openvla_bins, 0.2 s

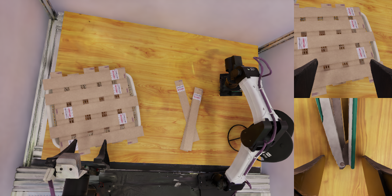R 412 -57 919, 35 16 92, -5 99 -15, 62. L -174 137 510, 2 -88 48, 100 0 -3, 85. Camera 827, 19 -13 -97

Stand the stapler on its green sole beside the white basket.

128 128 128 128 128 128 189 128 128 128 128 128 128 255
